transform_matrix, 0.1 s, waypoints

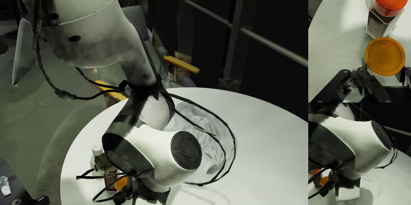R 394 15 58, -1 55 -83, 100 1 -1, 42. Camera 134 -377 648, 58 62 -53, 73 -68 0
matrix: 0.001 1.000 -0.014 0.394 0.833 0.007 0.553 0.015 0.553 -0.012 -0.833 0.058; gripper: 0.042

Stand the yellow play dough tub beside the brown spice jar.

matrix: 0.000 1.000 -0.005 0.404 0.830 0.003 0.558 0.013 0.558 -0.004 -0.830 0.053; gripper: 0.001
